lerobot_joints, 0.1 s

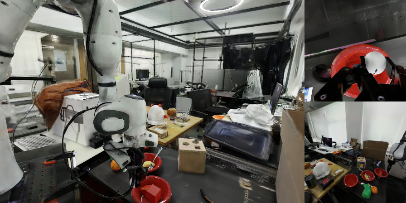R joints -17 34 1 -145 3 179 -24, 403 -112 129, -1 3 -100, -7 100 3, 39. Camera 164 -563 564, 57 80 -21, 82 -58 1
{"j1.pos": -17.1, "j2.pos": 33.5, "j3.pos": 1.2, "j4.pos": -145.1, "j5.pos": 3.0, "j6.pos": 179.0, "j7.pos": -24.1, "grip.pos": 44}

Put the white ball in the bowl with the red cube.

{"j1.pos": -16.7, "j2.pos": 39.6, "j3.pos": -0.6, "j4.pos": -137.4, "j5.pos": 2.0, "j6.pos": 177.6, "j7.pos": -25.1, "grip.pos": 44}
